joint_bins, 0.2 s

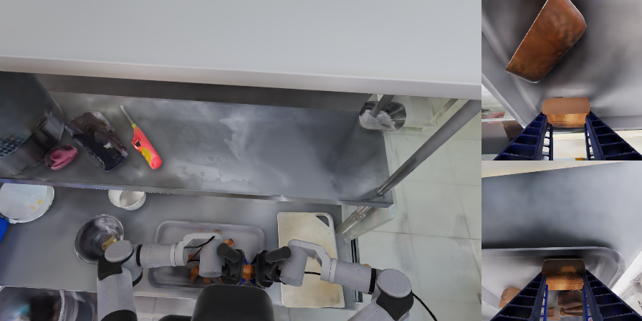R joints -62 -68 73 -127 -73 53 75, 258 -79 21, 1 34 -94, -100 0 -1, 48. L joints -60 36 -62 -115 64 75 -82, 257 -53 20, -3 -34 -94, 100 -7 0, 50. Camera 79 -28 1237, 47 2 -88, 6 -100 2

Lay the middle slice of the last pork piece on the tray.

128 128 128 128 128 128 128 112 129 133 129 124 130 128 129 115
